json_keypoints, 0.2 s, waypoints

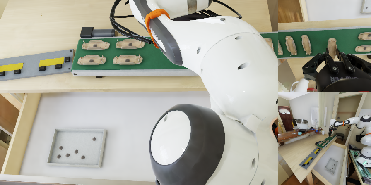R 562 -300 106, 4 0 -100, 33 94 1, 32. Camera -48 -193 848, 52 6 -85, -17 -97 -17
{"arm": {"points": [557.6, -299.9, 225.6, 553.3, -324.4, 105.4, 570.6, -275.1, 106.1]}}

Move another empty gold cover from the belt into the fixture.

{"arm": {"points": [578.3, -217.6, 242.2, 578.5, -235.1, 122.2, 578.5, -200.3, 122.2]}}
